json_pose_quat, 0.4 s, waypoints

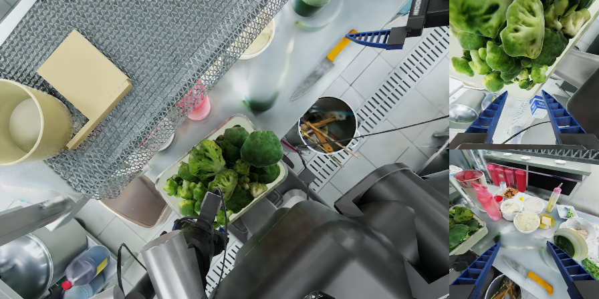R 234 -509 289, 70 40 -59, 49 -87 0, 102. L 140 80 150, -12 -1 -99, -91 -41 11, 73. Camera 255 -118 752, -2 1 -100, -74 -67 1
{"right": {"position": [0.234, -0.509, 0.289], "rotation": [0.116, -0.862, -0.228, -0.439], "gripper": 0.102}, "left": {"position": [0.140, 0.080, 0.150], "rotation": [0.035, 0.837, -0.544, -0.047], "gripper": 0.073}}

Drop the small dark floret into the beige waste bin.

{"left": {"position": [0.138, 0.080, 0.124], "rotation": [0.033, 0.836, -0.545, -0.047], "gripper": 0.056}}
